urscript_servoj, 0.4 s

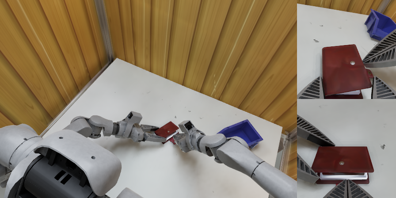R joints 24 -68 -107 -126 63 -32 1, 434 -53 42, 26 52 -81, 90 -43 2, 0. L joints 75 32 8 -124 -38 38 -17, 414 23 33, 54 -68 -50, -56 -73 39, 82. Camera -6 -150 974, 50 29 -81, 50 -87 0
servoj([0.4221, -1.1918, -1.8738, -2.1925, 1.1079, -0.5608, 0.0181]) # right
rq_move(255) # right
servoj([1.3161, 0.5638, 0.1389, -2.1638, -0.6637, 0.6683, -0.2885]) # left
rq_move(81) # left

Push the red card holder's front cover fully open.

servoj([0.3978, -1.1643, -1.8672, -2.1479, 1.1066, -0.5056, 0.0208]) # right
servoj([1.3200, 0.5517, 0.1129, -2.1339, -0.7167, 0.6699, -0.3309]) # left
rq_move(50) # left
